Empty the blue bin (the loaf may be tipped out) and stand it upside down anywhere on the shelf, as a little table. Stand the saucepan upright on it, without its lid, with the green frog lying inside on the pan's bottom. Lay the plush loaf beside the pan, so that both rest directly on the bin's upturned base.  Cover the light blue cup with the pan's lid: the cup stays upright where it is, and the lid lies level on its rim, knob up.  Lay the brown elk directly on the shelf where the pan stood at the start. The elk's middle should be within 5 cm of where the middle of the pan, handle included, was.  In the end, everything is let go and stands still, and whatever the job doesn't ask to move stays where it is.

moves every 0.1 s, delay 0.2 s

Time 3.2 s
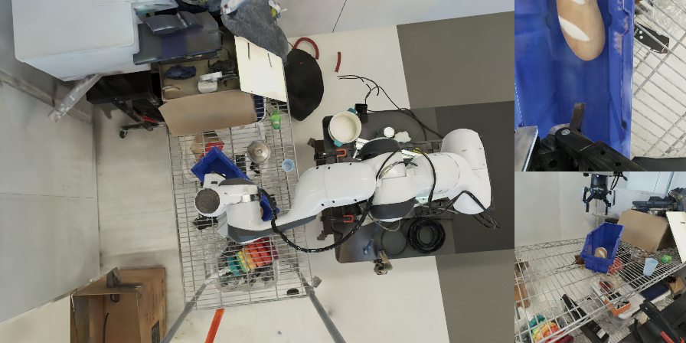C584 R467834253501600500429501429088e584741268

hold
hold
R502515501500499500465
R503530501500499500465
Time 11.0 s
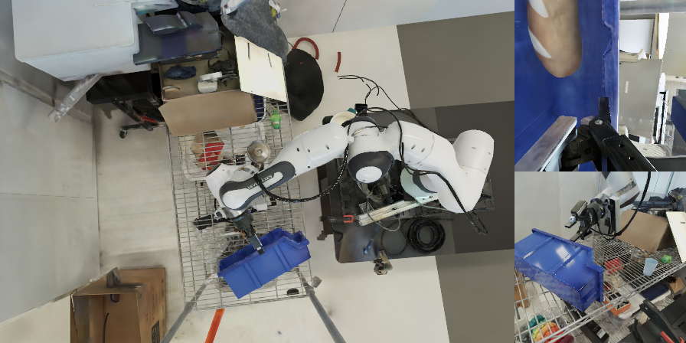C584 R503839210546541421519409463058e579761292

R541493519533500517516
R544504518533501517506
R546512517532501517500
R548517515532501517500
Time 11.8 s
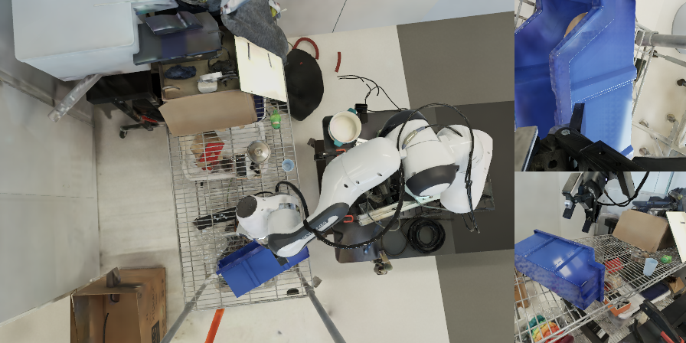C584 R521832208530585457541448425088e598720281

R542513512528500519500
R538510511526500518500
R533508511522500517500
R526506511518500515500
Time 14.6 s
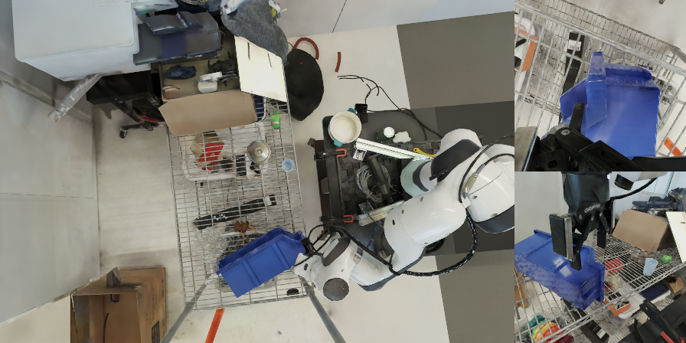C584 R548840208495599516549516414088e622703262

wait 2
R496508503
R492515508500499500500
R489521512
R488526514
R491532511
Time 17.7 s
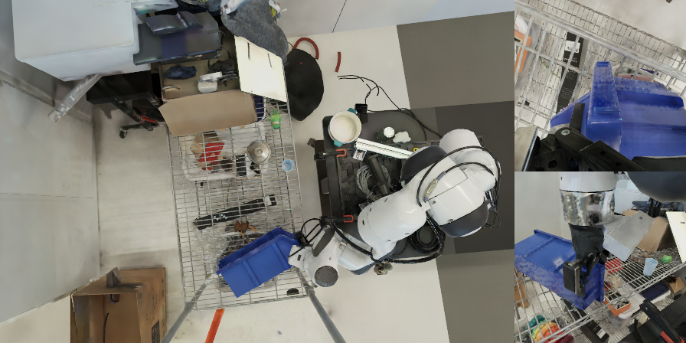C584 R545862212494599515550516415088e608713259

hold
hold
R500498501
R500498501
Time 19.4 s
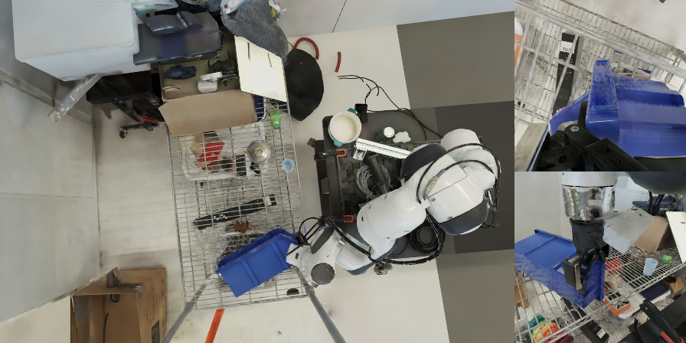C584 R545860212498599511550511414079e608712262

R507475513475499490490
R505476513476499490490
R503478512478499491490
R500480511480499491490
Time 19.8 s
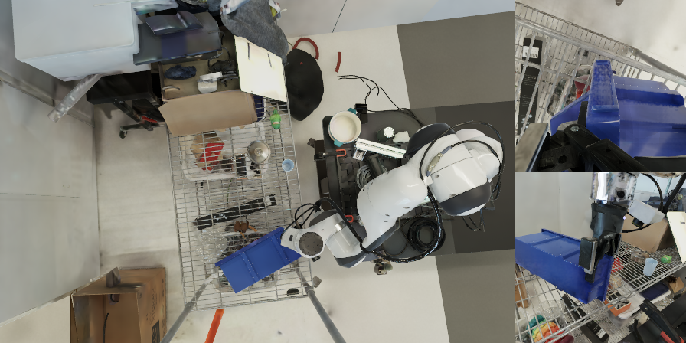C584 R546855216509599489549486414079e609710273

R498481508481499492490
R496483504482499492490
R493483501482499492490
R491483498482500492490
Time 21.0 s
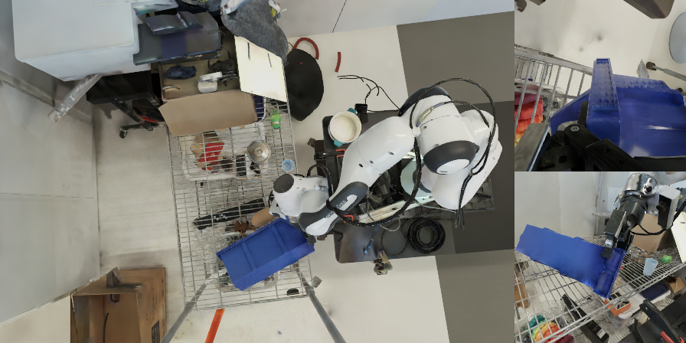C584 R547846221531580448537440429079e606715296

R502488462483504495490
R499488469485504496490
R497490473486504497490
R495490477487504498490
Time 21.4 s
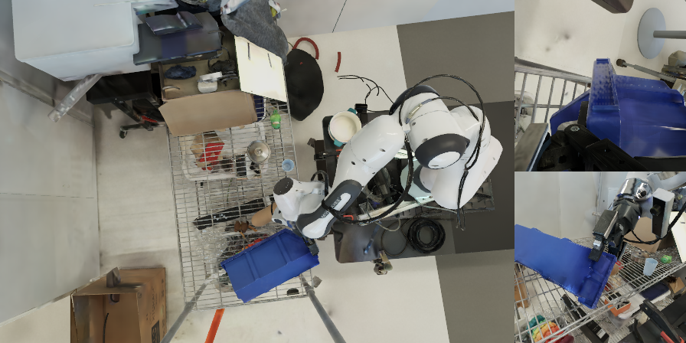C584 R551846211535571439531430436079e603719299

R495491479488504499490
R494491480489504499490
R493491481489504500490
R493491482490504500490
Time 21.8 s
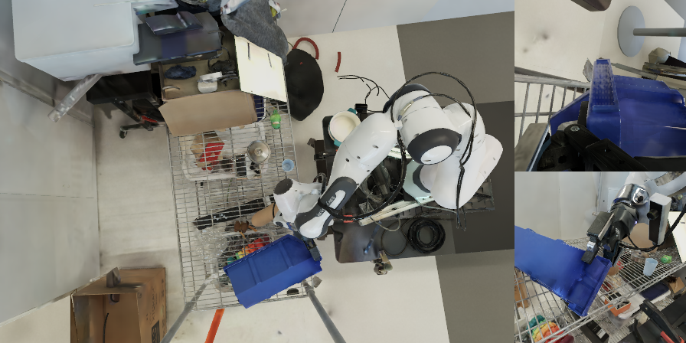C584 R552846206537565433527424441079e600723301

R492491483490504500490
R492491484491504500490
R491491486492504501490
R490491489493503502490
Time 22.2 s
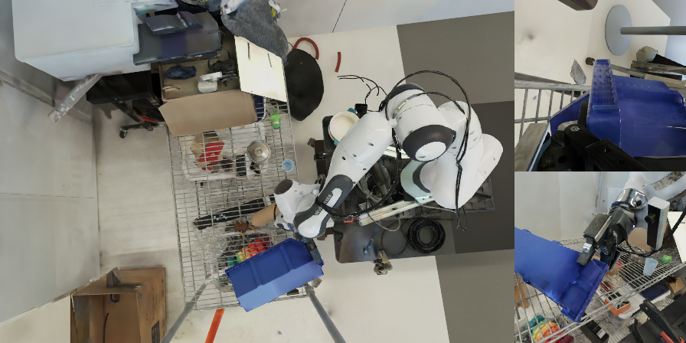C584 R554846203538560429524420445079e598725303

R489491491494503502490
R489490493495503502490
R489490493495503502490
R489490494496503502490
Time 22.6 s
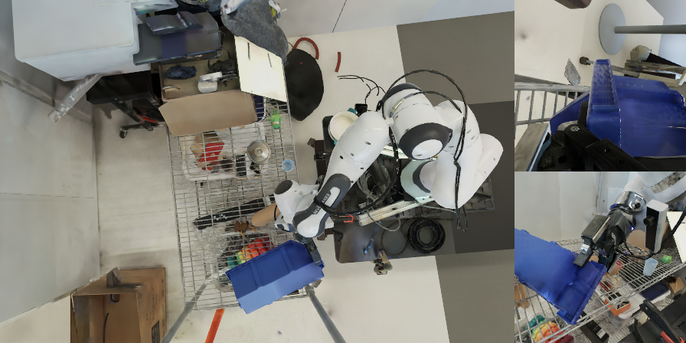C584 R554846202538558428523419447079e597727304

R490491495496502502490
R493494496497502502490
R496496498
R499499499
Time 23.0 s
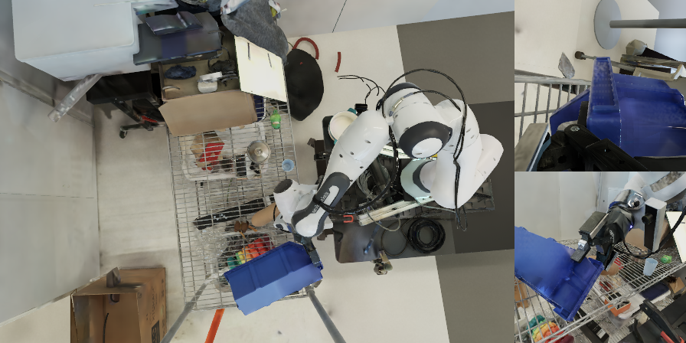C584 R552844200536556426522417448079e597727305

hold
hold
hold
hold
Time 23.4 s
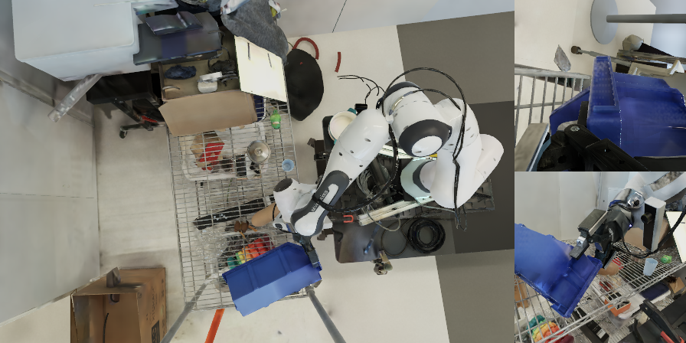C584 R551844200534555424523417449079e597728306

hold
R501504514493498497490
R501508528486497493490
R500513538479497489490
R496518544474497487490
R491524540471497486490
R490528534471497486490
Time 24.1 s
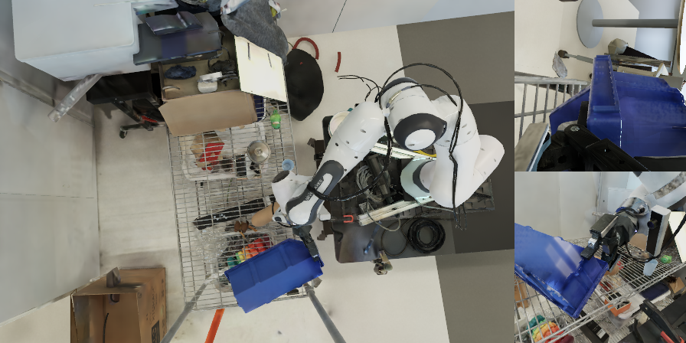C584 R552845206538546420519411459079e597734311

R491529523477497489490
R493528515484496492490
R496525511489495494490
R498521512493495495490
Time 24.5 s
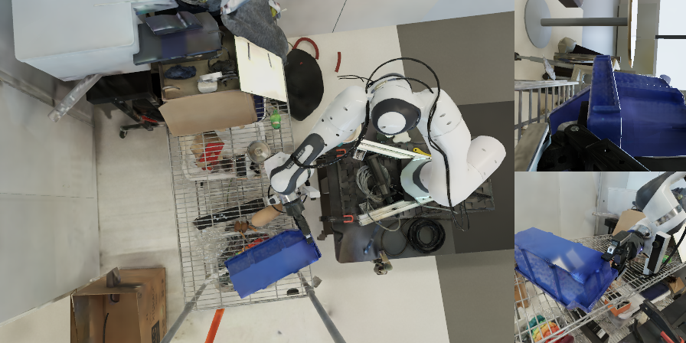C584 R548852217540520411509402482079e593753322

R501516511496494496514
R505513509499494497509
R508511506501494497509
R510509505502494497500
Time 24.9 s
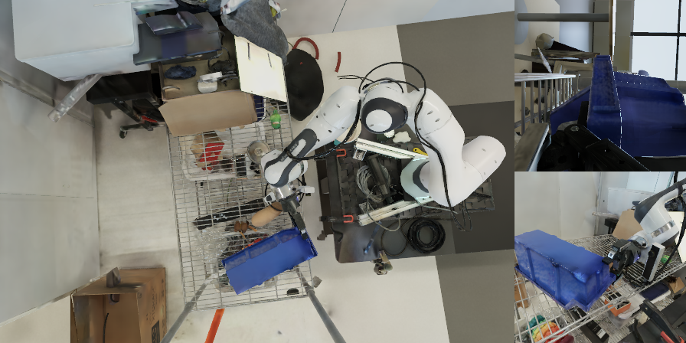C584 R545856219540510409506401492081e592764325

R508509513502492497500
R505509522502492497500
R499509527503492497500
R497508527503494497500
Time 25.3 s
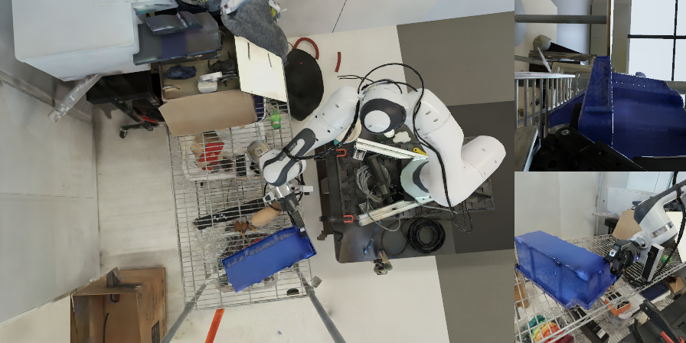C584 R545856220541509409507400493088e591766324

R498507524503494496500
R502507517503495496500
R503507514503495496500
R504508512503495496500
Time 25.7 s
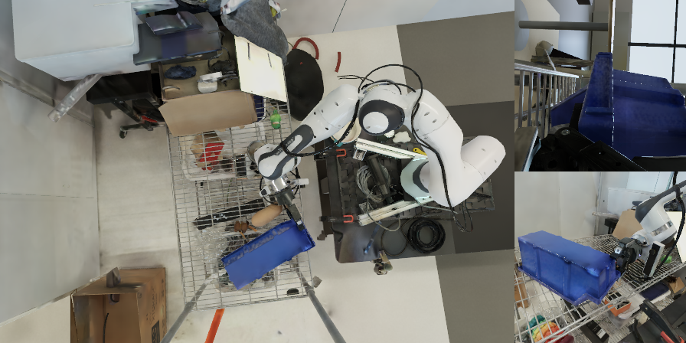C584 R542857226544510411508401493088e591767324

R504508512503495495500
R504508513503495495500
R504508513503495495500
R504508513503495496500
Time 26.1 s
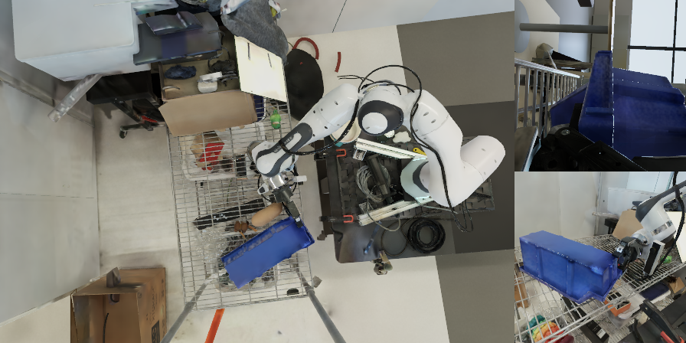C584 R541857229545510411508401493088e591768324

R505507511503496496500
R506507508503496496500
R507507506503496495500
R508507505503496495500
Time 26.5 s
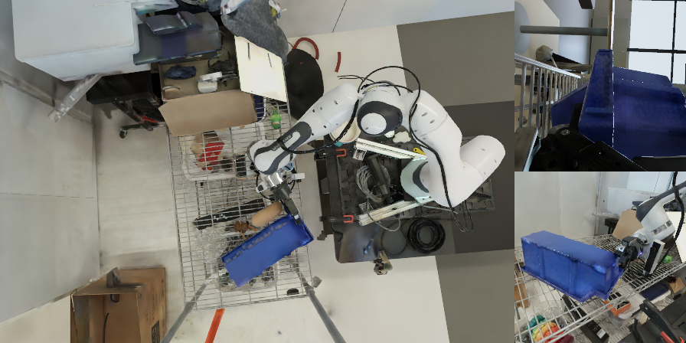C584 R540857231546510412509401494088e591769324

R508507505503497496500
R508507505504497496500
R506506504503497496500
R504504503502498497500
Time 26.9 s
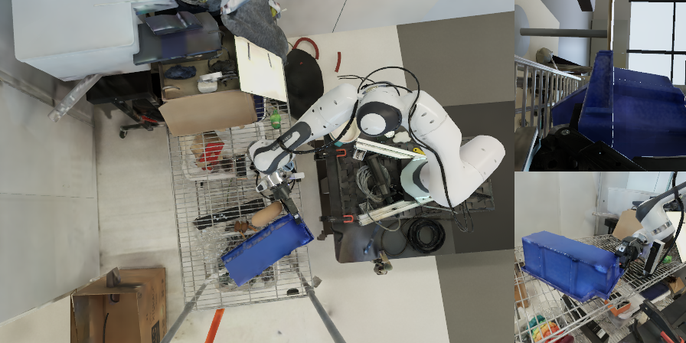C584 R540857232547510412507401493088e590769324

R501502501
hold
hold
hold
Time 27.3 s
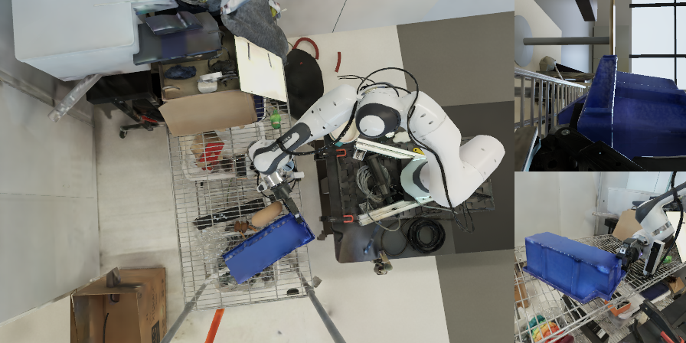C584 R542858233550510414504400491088e590769323

hold
R500500500500500501460
R500500500500500501460
R501494498500500501460
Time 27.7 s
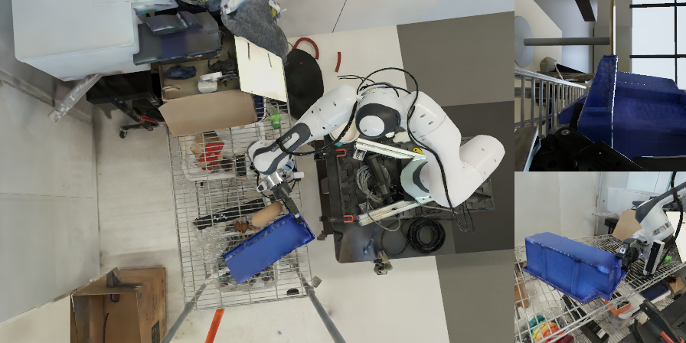C584 R542858233550510414504401491086e590769323

R502488496500501501460
R507487485500502501460
R511486475500503501460
R515489466500505500490
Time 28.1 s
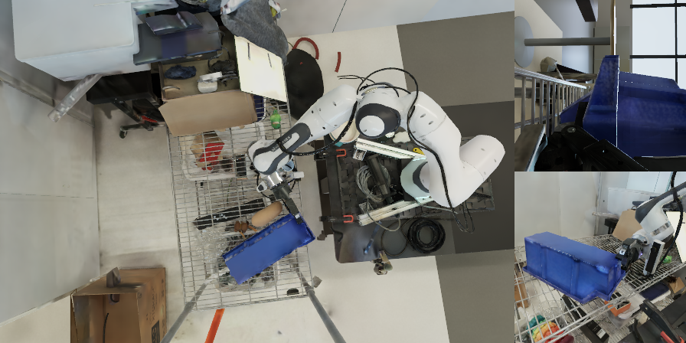C584 R542858232550510414504401491082e590769323

R517492462501507500460
R515499470501507500460
R512504479501505501460
R507504490501504502490
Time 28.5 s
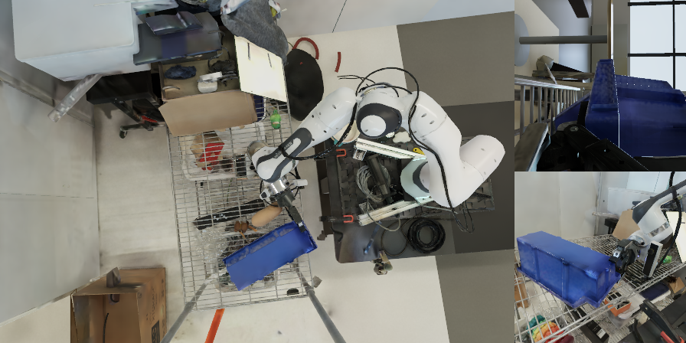C584 R545857224549509413504400492080e590768322

R503504495502504502490
R501505497502504502514
R501506497502504502509
R501506497502504502509
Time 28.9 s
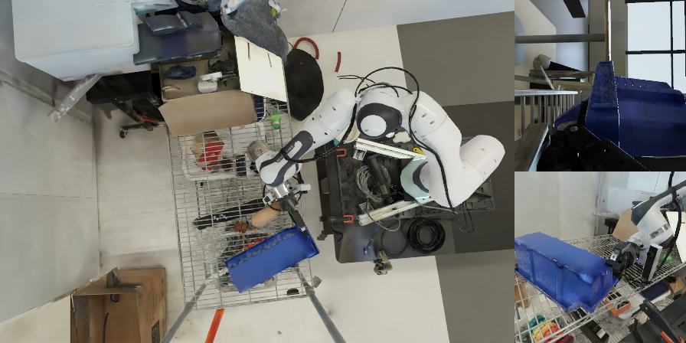C584 R547857221548508413503400492079e590768322

R502505497501504502500
R502503497501503502500
R501502498501503502500
R507502503501500502500
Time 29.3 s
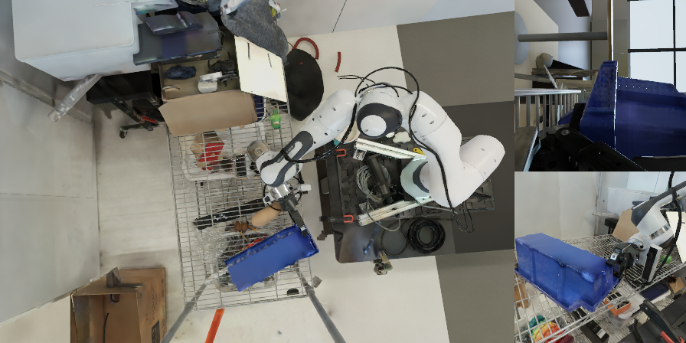C584 R547859221547509412503400491088e590768322

R514502508500497502500
R519501512500494502500
R521499516500492502500
R520498516500491502500
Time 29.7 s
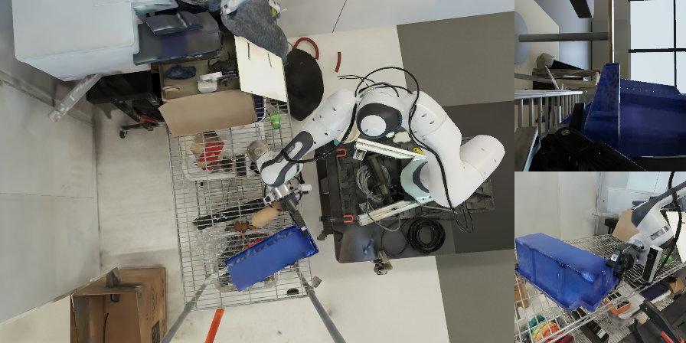C584 R548859221548509413503400491088e590768322

R515498517501492502500
R510497517501494502500
R507496517501494502500
R506496517500495502500
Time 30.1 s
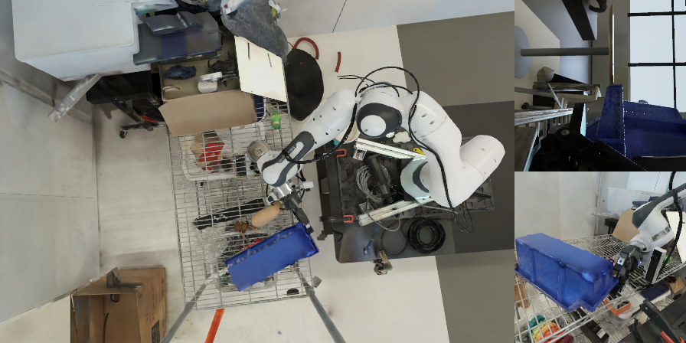C584 R552860224553509416504400492088e590768323

R506496516500495502500
R505497516500495501500
R505497513500496501500
R504498510500496501500
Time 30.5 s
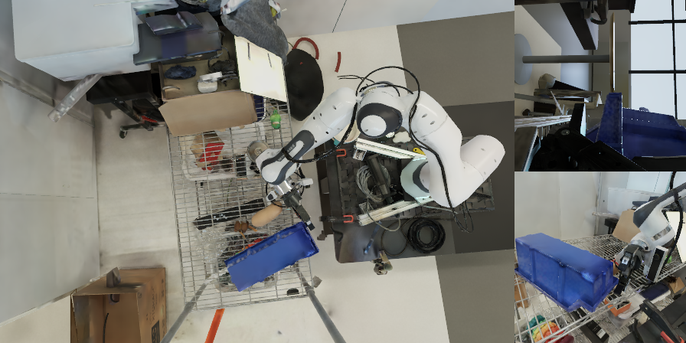C584 R553860227556509418504400492088e590767323

R503498507500497502500
R503498505500497502500
R503498504
R503498504
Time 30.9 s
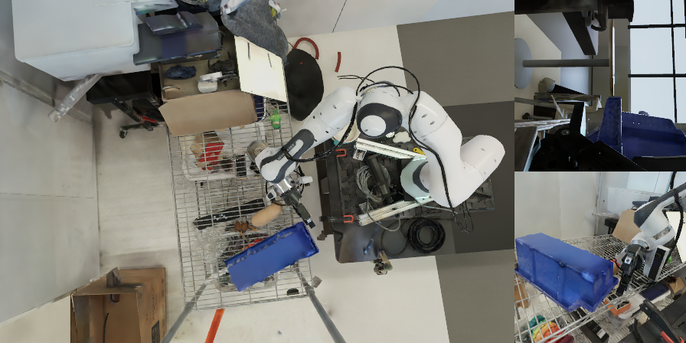C584 R554860229557509418504400492088e590767323

R502498504
R501498503
R501499502
hold
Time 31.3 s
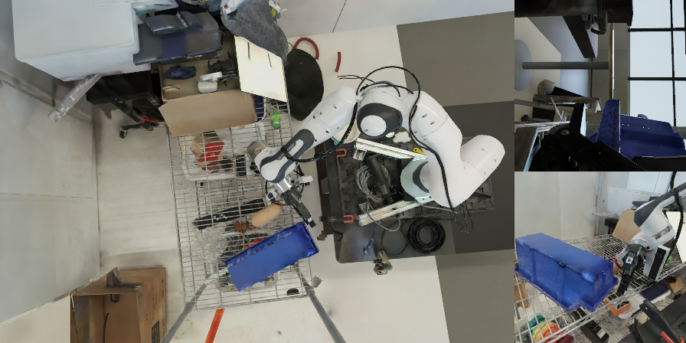C584 R554859229558509419505400492088e590767323

hold
hold
hold
hold
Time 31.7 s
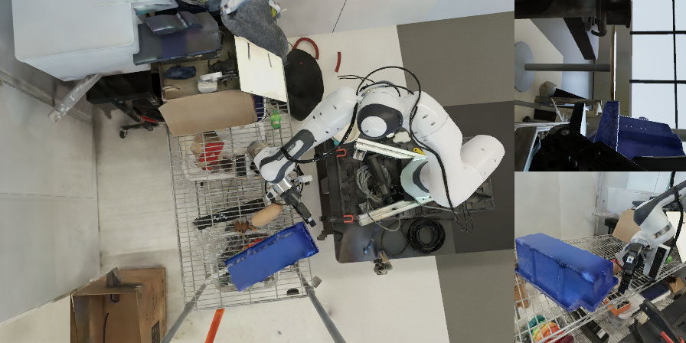C584 R554859230559510420506401492088e590766322

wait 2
R507482509506501504500
R515465519513501508500
R512458522520502513500
R508456522525502516500
R497469517528502517500
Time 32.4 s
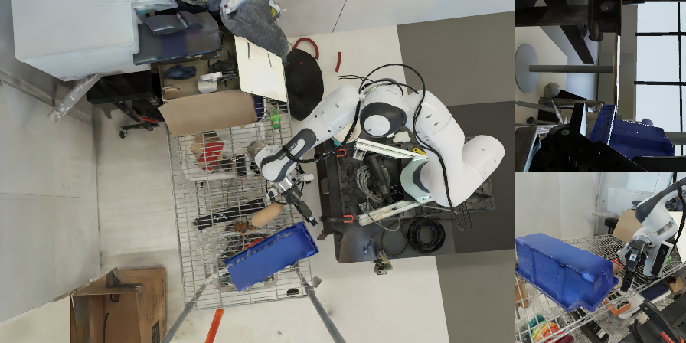C584 R555855232559515421509401488088e592760322

R487482510529502517500
R476494504529503517500
R468501501528503517500
R462504500528503517500
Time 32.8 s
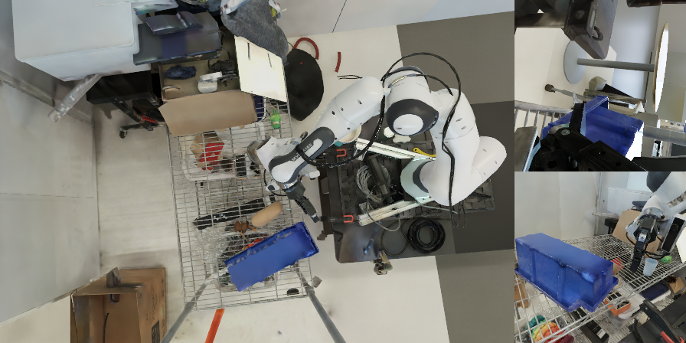C584 R552845238553542426525409466088e599737319

R459505500527503516500
R457504501527504516500
R455504503527504517500
R453504504526504517500
